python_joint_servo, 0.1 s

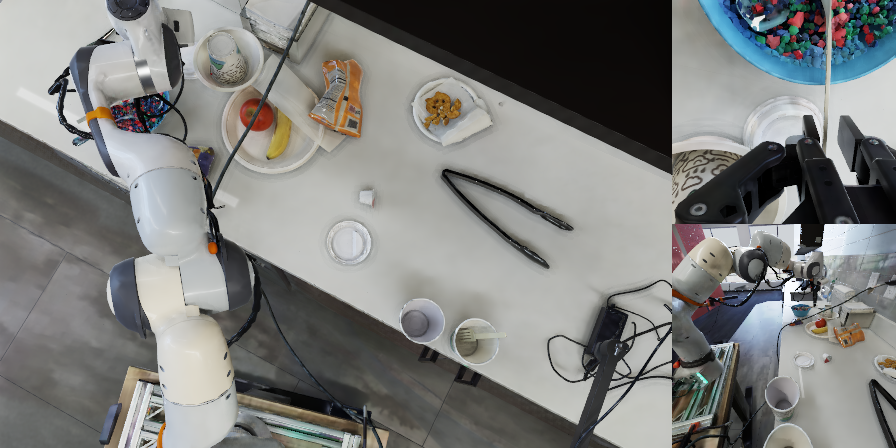R joints 17 51 13 -57 -8 120 53, 752 349 100, 16 14 -98, 42 88 19, 22. Camera 230 -147 1392, 19 4 -98, 23 -97 1
arm.servo_j([0.289, 0.898, 0.228, -0.991, -0.140, 2.091, 0.919])
arm.gripper.move(0.022)

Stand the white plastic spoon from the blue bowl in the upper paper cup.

arm.servo_j([0.297, 0.942, 0.224, -0.971, -0.148, 2.120, 0.919])
